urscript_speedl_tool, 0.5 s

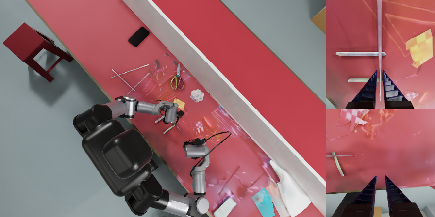R 169 1396 -83, 0 100 0, 60 0 -80, 26. L 56 1473 143, 0 100 0, 80 0 60, 17. Camera 1498, 0 99 15, 100 0 0

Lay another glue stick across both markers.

speedl(in_tool([0.000, 0.000, 0.000, 0.00, 0.00, 0.00]), a=5) # right
rq_move(191) # right
speedl(in_tool([0.015, -0.002, -0.044, 0.00, 0.00, 0.00]), a=5) # left
rq_move(211) # left
